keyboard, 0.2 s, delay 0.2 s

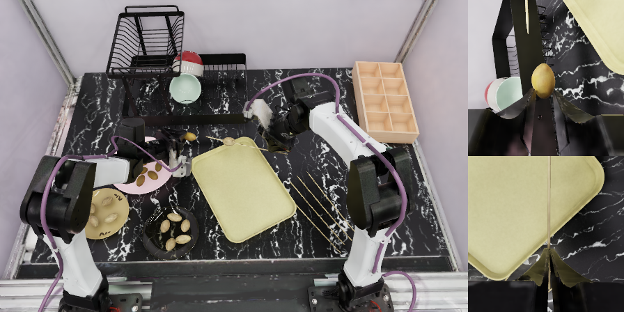R 92 826 538, -56 82 16, 27 -1 96, 2. L -157 860 600, 78 39 50, -12 87 -48, 20. Camera 956, -1 85 53, 100 1 0

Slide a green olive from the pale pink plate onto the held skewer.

R> x2 L> x2
